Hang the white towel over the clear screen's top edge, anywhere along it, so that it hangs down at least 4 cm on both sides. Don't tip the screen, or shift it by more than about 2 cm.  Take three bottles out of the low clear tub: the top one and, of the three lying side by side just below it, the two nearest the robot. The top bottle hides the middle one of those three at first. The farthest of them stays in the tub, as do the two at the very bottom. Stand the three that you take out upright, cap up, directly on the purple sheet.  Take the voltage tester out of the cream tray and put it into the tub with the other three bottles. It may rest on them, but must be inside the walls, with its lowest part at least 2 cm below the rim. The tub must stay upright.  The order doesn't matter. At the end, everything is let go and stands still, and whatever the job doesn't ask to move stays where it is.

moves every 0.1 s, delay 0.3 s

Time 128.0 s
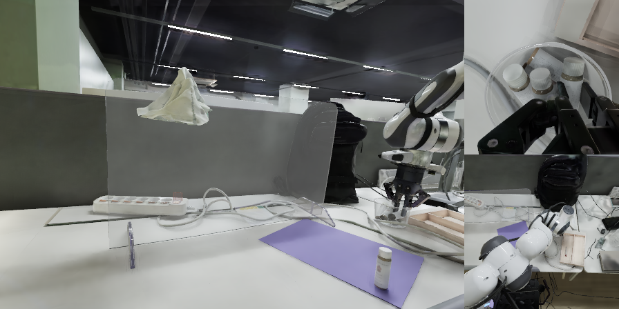C506 R651564443493599507548510413021e624449335

R501503499
R501503499
R500495499
R499487499
R498476499
R498465499
R494448495
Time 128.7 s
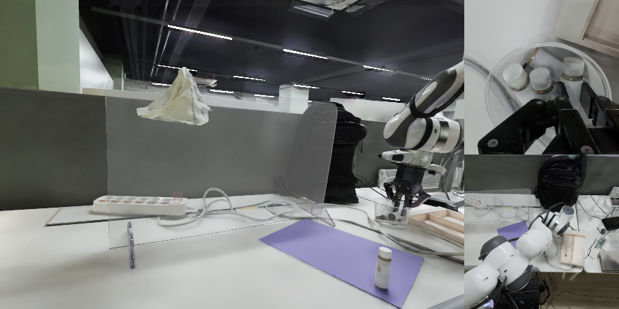C506 R651564443493599508548510413021e624448334

R490436489
R484431481
R481431475498501502490
R481442474497501502490
R483453476497502502490
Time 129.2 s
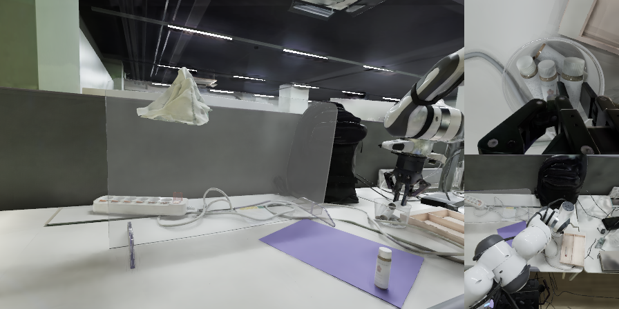C506 R649548443494599510549512414021e622439330

R488470481497502502490
R492483487498502502490
R494490492498502502490
R495493495499502502490
R496492498499502502490
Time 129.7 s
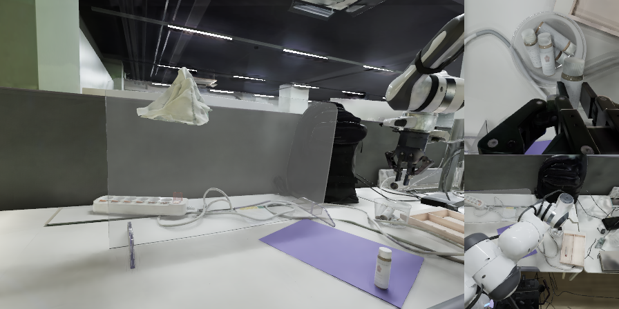C506 R645536437494599509550510414021e620428325

R497491500499503502490
R498490500
R499492500
R499495501
R500498501
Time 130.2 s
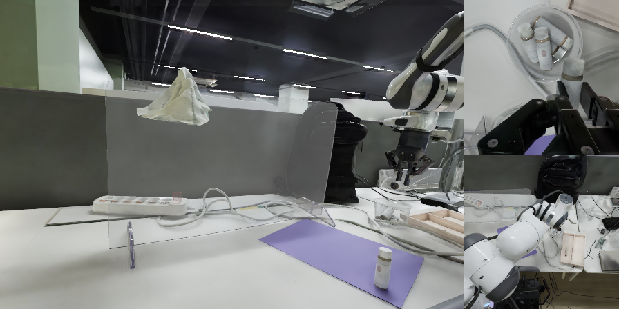C506 R645535436493599508549511413021e619426324

R500501502
R501502502
R501502503
R501502503
R501502503
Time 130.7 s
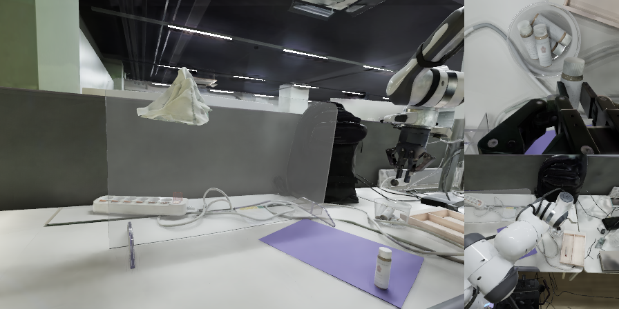C506 R644533436493599507547510412021e619426323

R501502503
R501502503
R501503502
R500502502
R500502501
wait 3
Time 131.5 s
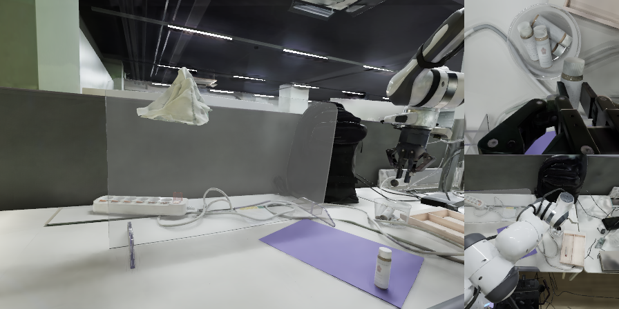C506 R645534436492599507547510412021e619426324

hold
R495497496501500495490
R491494491502501491490
R485490482503503483490
R481486471503505476490
R478483460504506472490
R476481454505507470490
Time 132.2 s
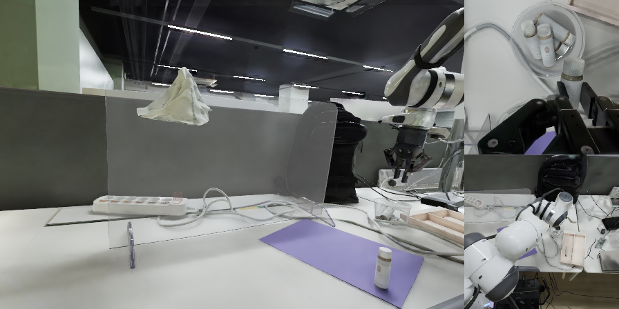C506 R642534437496600509547510412021e616424323

R476482449506507470490
R476484447507507470490
R475489448508506471490
R474494450509505473490
R473499452509505474490
